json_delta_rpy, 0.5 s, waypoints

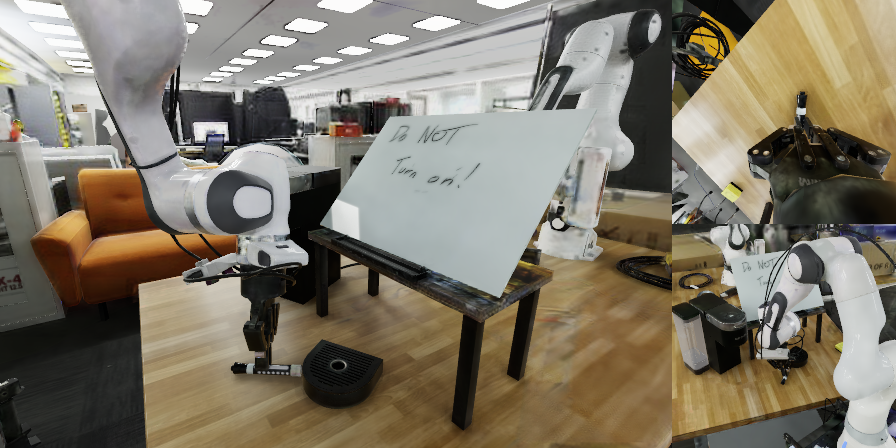R 490 -76 26, -18 -13 -97, 80 56 -22, 14. Camera 195 -475 405, 75 60 -28, 63 -78 0

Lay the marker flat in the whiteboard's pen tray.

{"arm": {"position": {"x": -1.5, "y": 0.1, "z": 22.8}, "rotation": {"roll": 0.0, "pitch": 0.0, "yaw": -0.2}, "grip": 0.00}}
